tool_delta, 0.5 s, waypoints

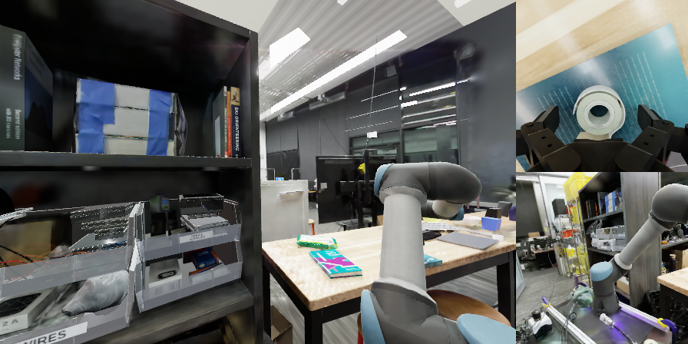R 782 416 951, 0 100 1, 99 0 -14, 85. Camera 459, 0 -2 100, 100 1 0

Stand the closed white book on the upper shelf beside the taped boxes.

R489392385500500555501
